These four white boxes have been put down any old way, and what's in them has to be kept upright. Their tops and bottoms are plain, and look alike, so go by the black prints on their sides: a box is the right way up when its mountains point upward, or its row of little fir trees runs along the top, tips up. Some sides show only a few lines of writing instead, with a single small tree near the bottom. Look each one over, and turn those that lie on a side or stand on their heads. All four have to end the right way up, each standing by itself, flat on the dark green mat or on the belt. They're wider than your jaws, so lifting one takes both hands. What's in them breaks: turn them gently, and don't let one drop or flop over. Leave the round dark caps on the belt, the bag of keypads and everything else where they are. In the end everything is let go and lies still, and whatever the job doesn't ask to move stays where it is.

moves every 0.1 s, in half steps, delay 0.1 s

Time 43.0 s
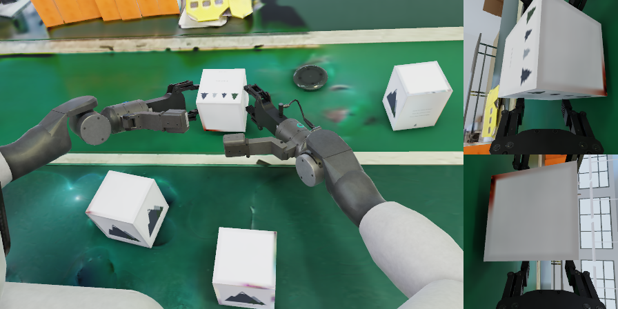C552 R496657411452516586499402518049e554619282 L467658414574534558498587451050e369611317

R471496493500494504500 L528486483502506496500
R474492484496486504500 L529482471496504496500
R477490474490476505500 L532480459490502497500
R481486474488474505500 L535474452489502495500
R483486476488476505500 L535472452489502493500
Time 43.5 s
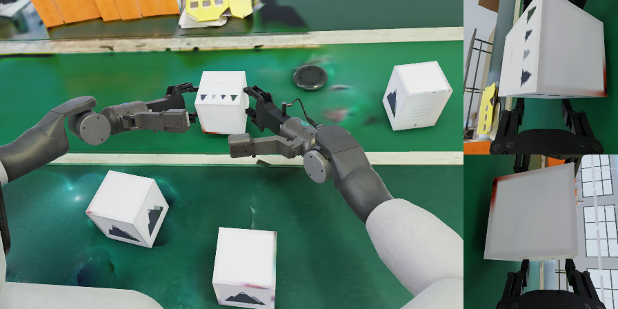C552 R496656408444519581500403523049e555617282 L467658411572538558498585447050e367610316

R483488474488476505500 L533474452489504493500
R482490478492480505500 L532474459491504495500
R482490478492480505500 L530474461491504495500
R481492474488478505500 L530476457489502495500
R483490474486476505500 L530472455487500493500
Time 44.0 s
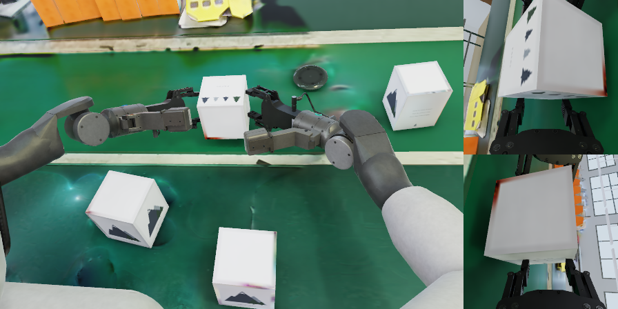C552 R497654404432525569499405532049e557614284 L468657405570543557501579439050e363610315

R482492478490482505500 L528474461491502495500
R482492480490482503500 L526474463491502495500
R479492474486478505500 L524476459487500495500
R481490474484478506500 L526472459487500493500
R480494480490484503500 L525474467491502495500
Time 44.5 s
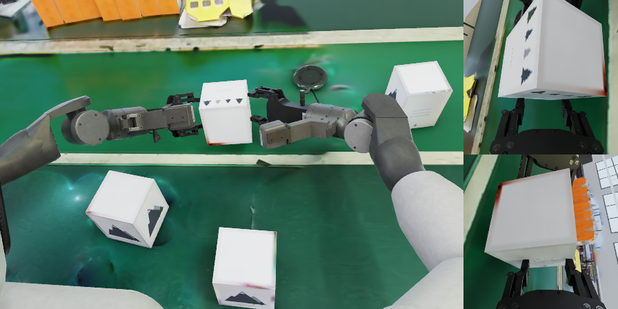C552 R498653399423530556496410543049e556610287 L469655398568548555505572430050e360609314

R480494480490484503500 L523474468489502495500
R479494474484480506500 L522474462485500495500
R481490474482480506500 L522470462485498493500
R482492484490486503500 L523472472491500495500
R482494482490486501500 L521474472491500495500
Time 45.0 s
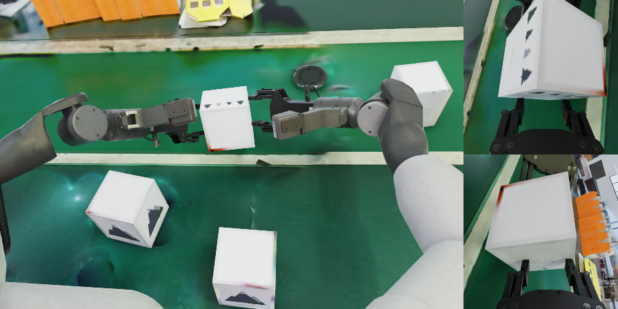C552 R498651395416533543493416553049e554607291 L470654392566555551509562422050e359609313

R481496474482484504500 L521474464485500493500
R481494476484484504500 L519472466485500493500
R482496478484484502500 L517474468485500495500
R481496474480484500500e478500520 L517474466481498496500
R482496480484488502500e483504514 L518472474487500495500
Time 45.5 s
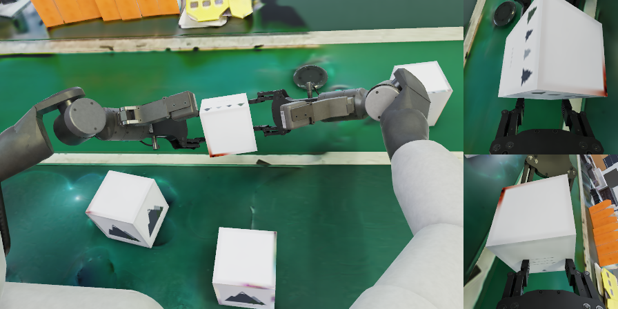C552 R498650390412538529489425565049e552605295 L470653385564562545513549414050e359609313

R484494481484492502500 L518468474487500493500
R483498476478492500500 L517470468481498494500
R484496481486492499500 L518472478487500495500
R484498481486494497500 L518474480487502495500
R483500476480494496500 L516476474481502496500
